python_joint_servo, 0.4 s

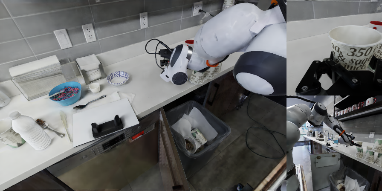R joints 37 50 -45 -94 -115 155 -21, 819 -76 100, 82 -54 -21, -54 -84 2, 74. Camera 173 502 538, 66 -36 -66, -52 -85 -6
arm.servo_j([0.643, 0.876, -0.781, -1.636, -2.000, 2.702, -0.361])
arm.gripper.move(0.074)

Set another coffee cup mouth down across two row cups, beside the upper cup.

arm.servo_j([0.812, 0.583, -0.938, -2.002, -2.333, 2.577, -0.234])
arm.gripper.move(0.075)
